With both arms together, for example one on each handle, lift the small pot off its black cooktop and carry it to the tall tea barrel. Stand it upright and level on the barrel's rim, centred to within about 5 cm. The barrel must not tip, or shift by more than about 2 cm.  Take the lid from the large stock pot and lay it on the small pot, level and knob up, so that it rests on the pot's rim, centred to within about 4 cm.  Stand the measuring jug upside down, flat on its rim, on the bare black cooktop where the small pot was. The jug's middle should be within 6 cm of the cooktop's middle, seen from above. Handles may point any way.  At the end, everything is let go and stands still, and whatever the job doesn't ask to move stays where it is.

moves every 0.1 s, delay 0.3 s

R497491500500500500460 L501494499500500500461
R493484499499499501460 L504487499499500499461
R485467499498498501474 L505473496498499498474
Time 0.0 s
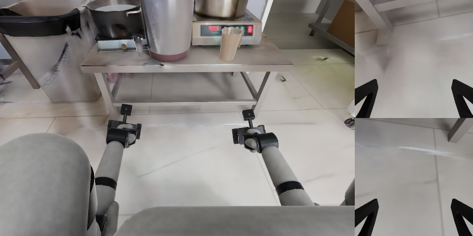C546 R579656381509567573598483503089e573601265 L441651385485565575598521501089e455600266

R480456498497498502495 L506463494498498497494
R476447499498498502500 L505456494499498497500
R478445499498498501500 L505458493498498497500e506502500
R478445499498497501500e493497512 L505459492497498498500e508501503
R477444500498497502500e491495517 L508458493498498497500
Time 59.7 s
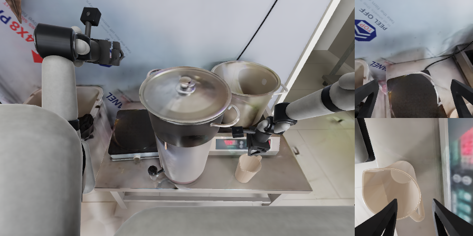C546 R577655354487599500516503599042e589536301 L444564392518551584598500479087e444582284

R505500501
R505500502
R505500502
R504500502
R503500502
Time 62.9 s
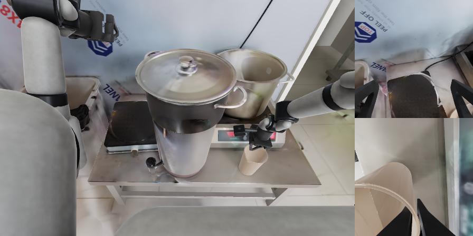C546 R580654355489599500517502599005e589535301 L445547391518550585598500479087e441572291

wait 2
R500495500
R500490500
R503476501e518487488 L502498500499500498500
R504464504501500501495e524481483 L503495499498501496500
R503467505 L503494499499501496500
R504467506502501502495 L501492499499501496500
R504465502502500502495 L501492498498501494500
R508461501502501502495e518478480 L503489497498501494500
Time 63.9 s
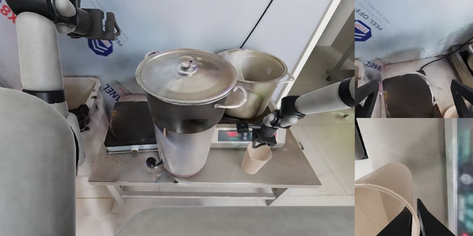C546 R581646354488599500516502599005e595531297 L447546391523551583597495476087e440570292

R506470504e516487483 L501491498499500497500
R504471504501501502495 L501492499499501496500
R502467501501500503495 L501491499498501494500
R505460502502500504495 L503489498497501493500
R506469505502500502495 L501491498498501496500
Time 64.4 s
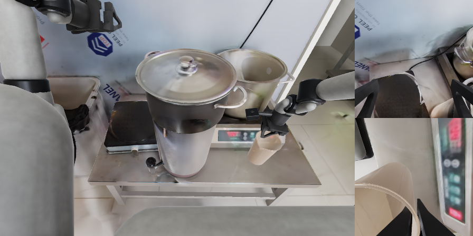C546 R584631355485599502517501599005e601521290 L449542390531551580595485473087e437565293

R501469503503499504495 L501492498499501495500
R499467499503499506495 L503492498498501493500
R500461499503500508495 L505491498497502492500
R499469504503500506495 L503493499498501495500
R496469503504500507495e513496479 L503494498498501495500
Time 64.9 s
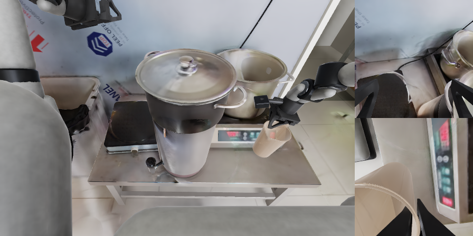C546 R586617354481598503517500599005e605513283 L451537389540550577591473470087e436560294

R495468497504499511495 L505494497497502493500
R495462496505500513495 L507491497497503491500
R496469500504500509495 L505493499498502494500
R493463502505499508495e509484487 L504493499497501494500
R494461500505499511495 L506492498496502491500
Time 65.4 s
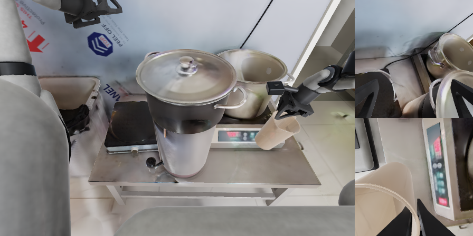C546 R586604353465593509518497598005e612511273 L455535387551546572585459466087e436558295

R494456497505500513495 L507491497495503489500
R495465500504500509495 L504493498497501494500
R494463501505499509495 L505492498497501494500
R493460499505498511495 L507492497496502492500
R494456497505499513495 L508492497495503490500e464473475
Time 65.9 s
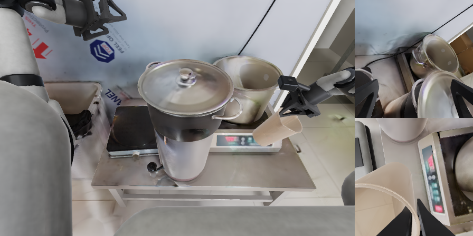C546 R585599352452587515519494598005e616514266 L457540386560542568577447464087e437562294

R495463502505499508495 L504493498497501494500e458474473
R495462504506500508495 L497497498496499496500e469480481
R495461501506500511495 L499495497496500493500
R494456499506500513495 L508494497496503491500
R494465503505499508495 L503496500497501495500
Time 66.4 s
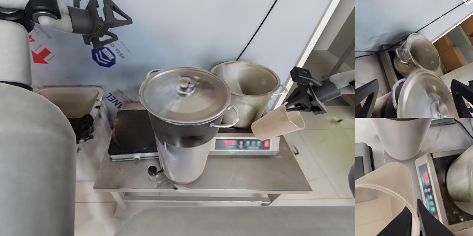C546 R584591351440577520520490598005e618514260 L461543384569537562567436463087e430561288

R494466504505499508495 L503495500497501494500e488486493
R492464502505500512495 L506494499497502492500e486484491
R491459502506500513495 L506493498497502491500
R485460508507500512495 L506494498497502491500
R478464512507500513495 L508498498496503491500e492490494
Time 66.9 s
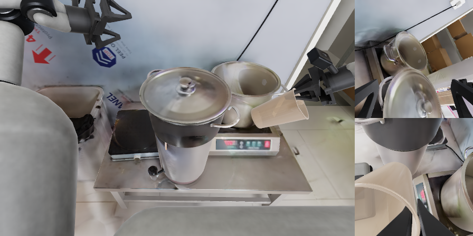C546 R580575350425562524521488597005e618509257 L465540382578529555554424464087e425556285

R474468512506500514495e507516498 L508501499496502491500e490488492
R471468512506499514495 L505499498497502492500
R470468513506500514495 L506497498498502491500
R471469514506500514495 L508500498497503491500
R482480509504500509495 L506502499497502494500e492487493
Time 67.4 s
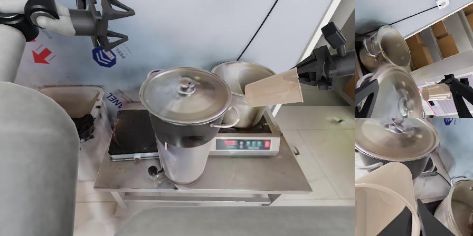C546 R572562353415544529524483596005e618511255 L469539380584520550540415466087e421552283

R482480509503500509495 L507504499497502494500e490483491
R477478511503501512495 L504500498497501494500
R470470512506500515495 L505494499498501491500
R481480507504500510495 L502499499498500496500
R481483508503500508495 L499496500499500496500
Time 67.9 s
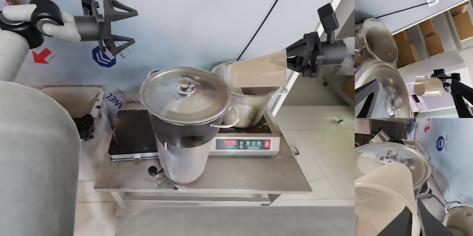C546 R561551359409527532527481594005e621521257 L472539378589511544527409468087e419548281

R475479510504501509495 L503491499500501494500e501464496
R469472511506500513495 L509496498498502493500
R465479508505499512495 L510497497499501495500
R463488507504500510495 L511490499501500495500
R462491506504500509495 L514490497501501495500
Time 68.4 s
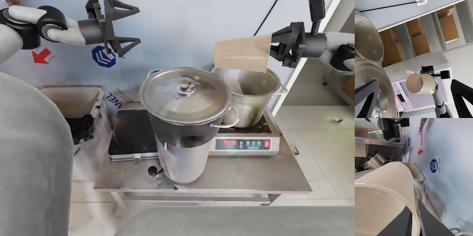C546 R550543363406508533531480593005e621539261 L476539376592501539513405472087e416531277

R463489503504500509495 L515495496499501496500
R469487503504500507495 L514499496498501497500
R475490502502500506495 L513497497499501497500
R481490503503500505495 L512498497
R485493502503500504495 L510500497499500498500e499495500
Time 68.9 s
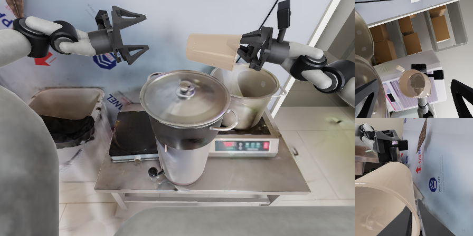C546 R532545366406492533534479592005e615556269 L481543374592494538505404474087e418524277

R490493502501500504495 L509499496
R493493503501501503495 L506500498
R493496503 L506501498
R492496502501500502495 L506501499499500499500
R493495502e491504502 L507502499
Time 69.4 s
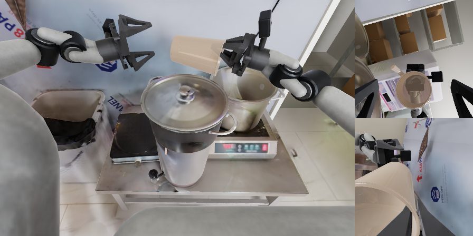C546 R524547366406485532534479592005e610564272 L484546373593492536501403475087e419525277

R493494501501500503495e491505502 L506500499499500499500
R494495501 L507500498
R497496501 L505502498
R498497501 L504502499
R500497501 L503501500
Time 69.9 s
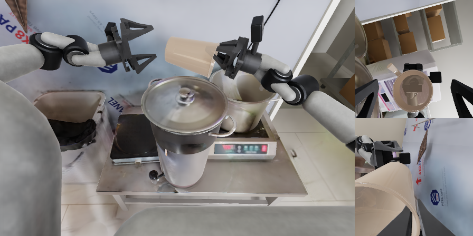C546 R520549367407482532535479591005e607568273 L485548373593491536500403476087e418526277

R500497501 L504501500
R500497501 L504501499
R500498501 L502501500
R500498501
R500498501
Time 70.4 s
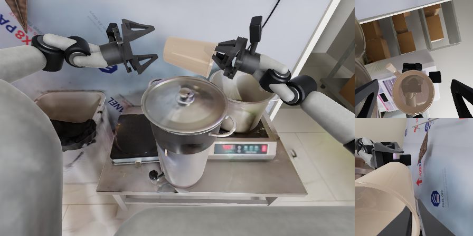C546 R519549367407482532535479591005e607568274 L486548372593490536499403475087e418527277

R500498500
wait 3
L504500498
L508500496
L515500492
R500498500e498496499 L518500489e496500496
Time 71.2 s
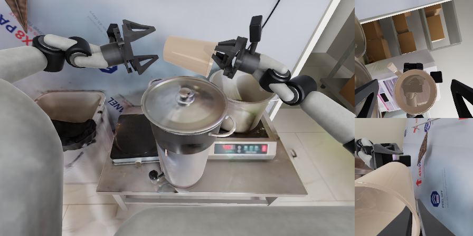C546 R519548367407482532535479591005e606568274 L487548373593490536500403475087e418527277

R499499499 L519502489
L516502491
L512500494
L506500497
L505503497
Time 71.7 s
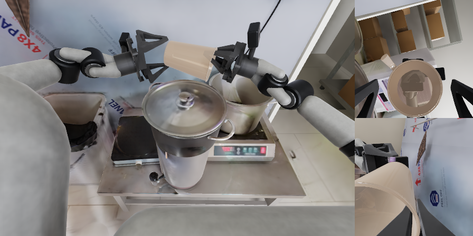C546 R520552367407482533536479591005e606571273 L495553368593490536499403475087e417532276

L505502498
L507500496
L507499497e499508500
R500497500 L507500497e499512500
L505504497
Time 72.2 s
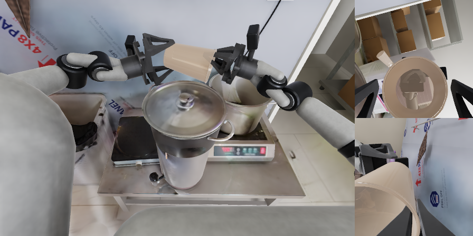C546 R519554367407482532536479591005e605571273 L499554367593490536499403475087e416536275

L507504496
L505501497500501500460
L503501498500501500460
L502500498500501499460
L501499498500501499460
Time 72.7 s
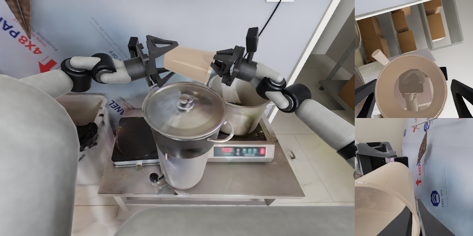C546 R519554367407481532535479591005e605572273 L501555366593491537501403475075e415539275

L502499498500501499460
L502499498500501499460
L502499498
L501499499
hold
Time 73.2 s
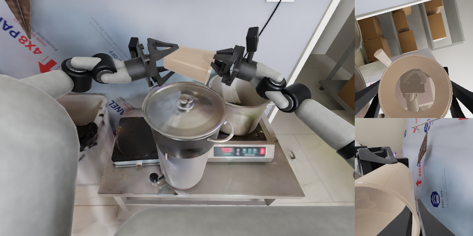C546 R519554367407481532535479591005e605572273 L501555366592491537501403475073e415539275

L501499499
L501498499
L501498499
L501498499
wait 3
R500499500501500500531
R500499500501500500531
R500500500500500500524
R500499499500500500505 L497500502
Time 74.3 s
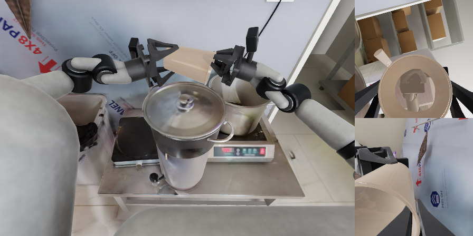C546 R519554367407482532535479591008e605572273 L501556366593490537500403475073e415539275

L497500502
L498500502
L499500502
R506500498 L499500501
R511500496 L498501501
R524502491 L498500501
R532501486 L496500502500499502490
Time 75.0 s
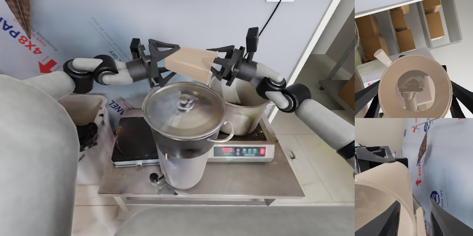C546 R520555367407482532536479591035e606571272 L502555365593489536499403475073e416540275

R523502491 L496500502
R521505490 L484496506501499506490
R527501486 L473492510502498510490
R531503488 L462488514504496513490
R525505489 L461489514504496514490
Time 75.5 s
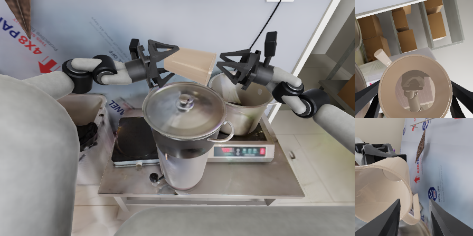C546 R531556363407482532536479591035e612568265 L501556365593492535501403476073e415538274

R521503489 L463492512503497513490
R524503491499501500500 L463493513503497514490
R525505493497503501500e509491484 L463495514503497515490
R520506494497503501500e507493486 L470495512503497513490
R522511497493506501500 L472500513504497514490
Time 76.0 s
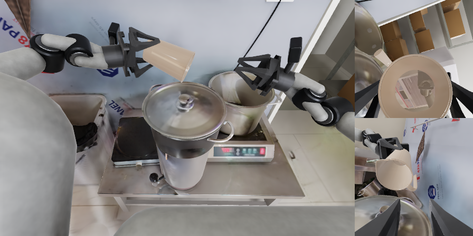C546 R543557359407482533537479591035e617563259 L485553371591509540522407472073e414531273

R528513501490509502500 L471506514504497517490
R533515505489513502500 L466510518504495520490
R532519504488513502500 L469509517504496519490
R530522503487512502500 L471508517504497519490
R529524503487512502500e497519476 L469508517504496519490
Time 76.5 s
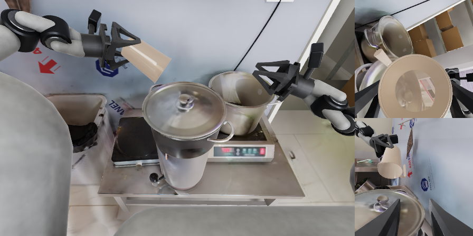C546 R557560359413483546548489587035e621558251 L469555378583532546549418469073e415528274

R531528503485513503500e493528474 L469508517505496519490
R534523503486514504500 L469508517505496519490
R529514504490512503500 L473515517504496518490
R525510504492510503500 L477519517504496517490
R514507502494506502500 L487513511502498510490
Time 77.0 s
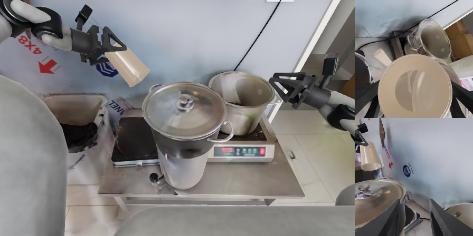C546 R572569361425492566566506575035e621559242 L453562386564554554575443468073e417527277

R507503500497503501500 L492519509502498507490
R504501500 L494529510502498507490
R503500501499502501500 L494538511502498509490
R503500501 L498526506500499505490
R502500500 L497523507501499505490
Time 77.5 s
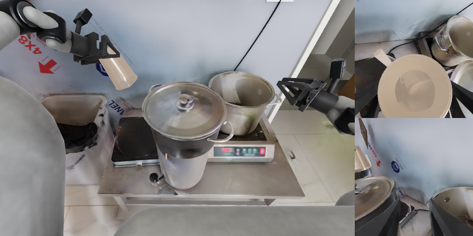C546 R579572362433497574573514567035e620563238 L444569392548563560587463469073e418529279

L495526510502498507490
L494535512502497508490
L498530506500499505490e504519506
Re498505499 L498529506501499505490e505519505
Re498505499 L496529509502498507490
